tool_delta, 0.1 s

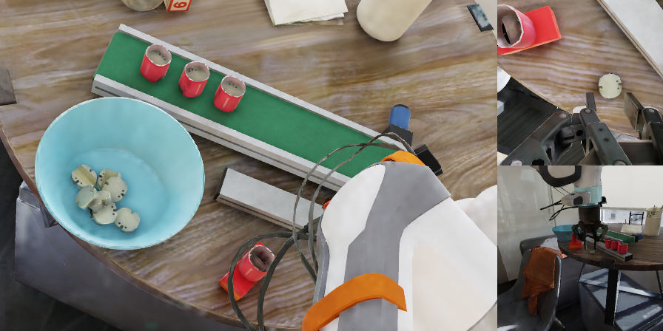R 333 674 220, -10 99 13, 85 2 53, 36. Camera 711, 28 85 45, 95 -31 0

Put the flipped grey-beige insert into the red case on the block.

R505503496498498498499
